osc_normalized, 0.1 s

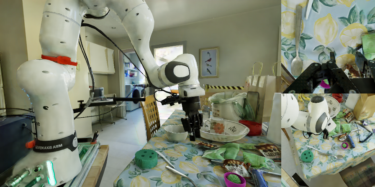R 521 55 121, 9 -13 -99, 79 61 -1, 38. Camera 264 -482 355, 6 99 -8, 100 -7 -4

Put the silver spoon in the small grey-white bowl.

[-0.049, -0.076, -0.020, 0.012, 0.013, -0.025, 0.09]
